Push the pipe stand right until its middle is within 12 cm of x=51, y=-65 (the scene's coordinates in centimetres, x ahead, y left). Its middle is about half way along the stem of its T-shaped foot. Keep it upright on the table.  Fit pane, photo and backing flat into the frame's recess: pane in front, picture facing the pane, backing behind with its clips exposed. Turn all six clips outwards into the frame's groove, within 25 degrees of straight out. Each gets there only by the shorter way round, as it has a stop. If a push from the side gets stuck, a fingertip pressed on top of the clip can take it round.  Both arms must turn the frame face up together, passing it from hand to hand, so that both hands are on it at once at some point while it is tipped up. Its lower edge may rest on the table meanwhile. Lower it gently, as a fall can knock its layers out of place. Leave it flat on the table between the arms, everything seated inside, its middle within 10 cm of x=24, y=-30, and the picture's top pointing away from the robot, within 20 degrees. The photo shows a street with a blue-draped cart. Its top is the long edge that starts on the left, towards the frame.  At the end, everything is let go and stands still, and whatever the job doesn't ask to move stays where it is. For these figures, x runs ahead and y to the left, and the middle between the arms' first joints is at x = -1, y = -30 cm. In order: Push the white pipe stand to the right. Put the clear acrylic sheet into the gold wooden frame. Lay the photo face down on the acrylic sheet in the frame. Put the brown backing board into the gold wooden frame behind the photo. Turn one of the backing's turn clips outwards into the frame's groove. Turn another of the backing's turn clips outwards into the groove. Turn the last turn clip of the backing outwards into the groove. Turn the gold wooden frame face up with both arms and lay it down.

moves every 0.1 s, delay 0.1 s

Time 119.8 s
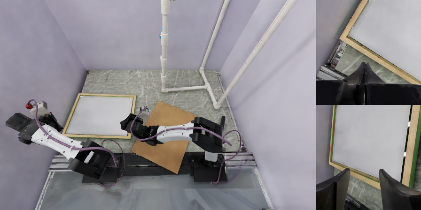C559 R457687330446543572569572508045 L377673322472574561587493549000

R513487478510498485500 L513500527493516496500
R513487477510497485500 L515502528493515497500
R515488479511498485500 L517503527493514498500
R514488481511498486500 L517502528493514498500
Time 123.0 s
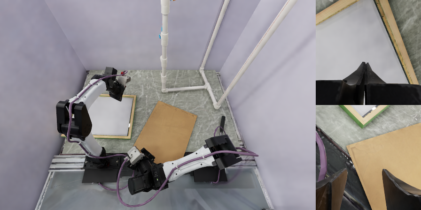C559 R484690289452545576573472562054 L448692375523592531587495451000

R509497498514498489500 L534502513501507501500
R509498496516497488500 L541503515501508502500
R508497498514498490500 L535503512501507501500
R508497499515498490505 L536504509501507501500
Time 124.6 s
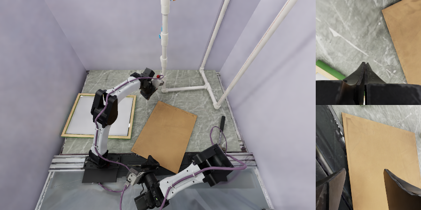C559 R493698283453538580541429557058 L493702384529593524565499424000

R504496500515497492500 L527510495498508504500
R503497500515497492500 L527509499499508504500
R503497499514497493500 L524510497498508504500
R502496500513497495500 L519509495498507504500
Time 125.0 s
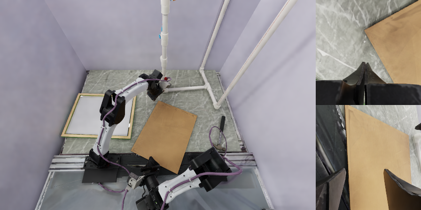C559 R495700282454536581532421553058 L503705384530593521559499419000

R501495500512498496500 L513507498498505504500
R501495501512498497500 L508505501498504503500
R501496502511499497500 L505504503498503503500
R501496502511499497500 L504505503498503503500
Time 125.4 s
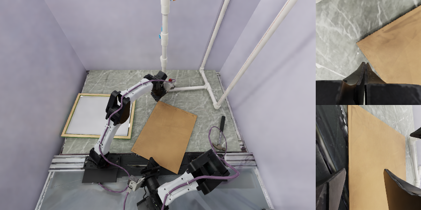C559 R496702282454534582527417550058 L508707384530594519556499417000

R500495502510499497500 L503505501498504503500
R500494501510499497500 L503505501498504503500
R500494501510499498500 L504505500498504503500
R499493501509499499500 L503503499498503503500
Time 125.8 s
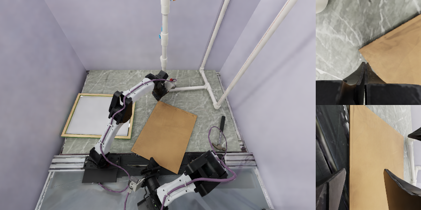C559 R496703282455534582523415548058 L510709387529594519554500416000

R498491501508499500500 L501502496498503503500
R498490501508499501500 L499501494498502503500
R498490501508499501500 L500500494498502502500
R498490501508499501500 L500499495498502502500
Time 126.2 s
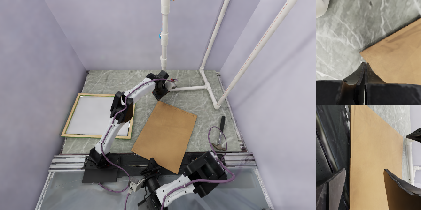C559 R497703282455533583522414546058 L510710387528594518554500416000

R498491501507499501500 L500499495
R498493501505500501500 L501500496
R499495501 L500502496
R500498501 L500502497
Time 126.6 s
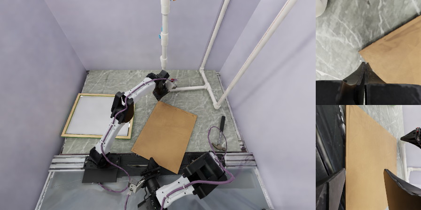C559 R496701282454528584522412541058 L510709386528595517552500415000

hold
hold
R501502500 L500499502
R501502500 L500499502
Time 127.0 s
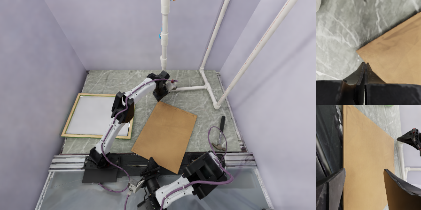C559 R496701283454527585522411540058 L510710385527595515552499415000

R500502500 L500499502
R501502500 L500499502
R501502500
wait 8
R501506500500500498500 L504508501500501498500
R502511501501500496500 L508516501499501497500
R503515501502500495500 L507523500498501498500
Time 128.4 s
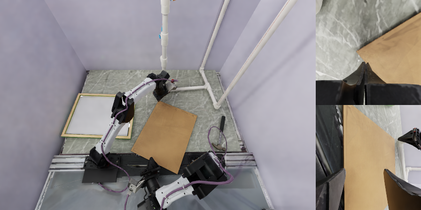C559 R496701283454527585523411540058 L511710386527595516552499414000

R504517502503500494500 L504531497495501500500
R503512501502500495500 L496534491493500504500
R502507500 L492531488492500505500
R501502500 L491525487493500505500
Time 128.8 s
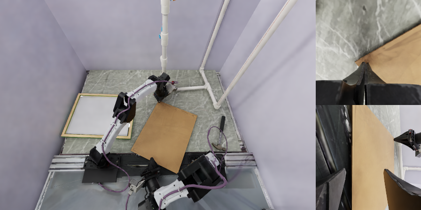C559 R497705283455526585518409537058 L512715387528595514551498414000

L488527486492500506500
L488528485492500506500
L487530484491500507500
L486533482491500508500
L485535481490500508500
L484538480489500509500
L482540479489500510500
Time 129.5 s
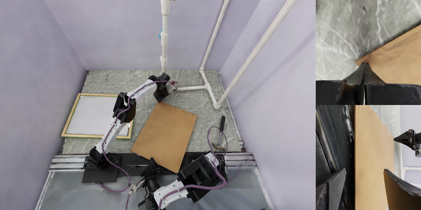C559 R497705283455527585518409537058 L512716387528595514551498414000

L482541478488500510500
L482540478489500510500
L481540479489499510500
L481540479489500510500
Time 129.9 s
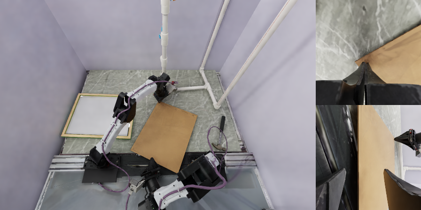C559 R497705283456527585517409538058 L512716387528595514551498414000

L481540479489500510500
L481540479489500510500
L481540479489500510500
L481540478489500510500
L482540478489500510500
R505500513 L481540478489500510500
R509501523 L481540479489499510500
R510500525 L481540479489499510500
R505495524499501503500 L481540479489499510500
R499493520500501504500 L481540479489499510500
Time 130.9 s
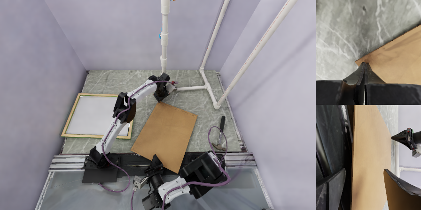C559 R502706288456527586512407535058 L512716387528595514551498414000

R498493516500500504500 L481540479489500510500
R496488511505500503482 L481540479489500510500
R494483506509500502482 L481540479489500510500
R494478504514501500468 L481540478489500510500
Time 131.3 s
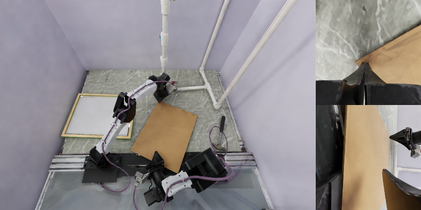C559 R503706292456527586510407534048 L512716387528595514551498414000

R495473505519501498480 L481540478489499510500
R495472505522501497472 L481540478489499510500
R498474506522500497485 L481540479488499510500
R499477506518500499482 L481540478488499510500
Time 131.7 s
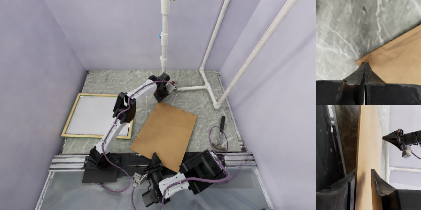C559 R502703292457521588506404526013 L512716387528595514551498414000

R499480505513500501492 L481541478488499510500
R498483503509500502500 L482541478488499510500
R496490502505500503500 L481541478488499510500
R496491502505500503500 L481541478488499510500
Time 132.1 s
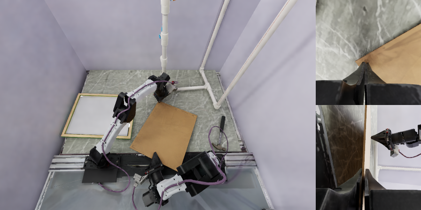C559 R503700293458513590503401516003 L512715387528595515551498414000

R496492502504500502500 L481541478488499510500
R496492501504500502498 L482541477488500510500
R496492500504499502498 L482541477488500510500
R496493500504499502499 L482541477488500510500
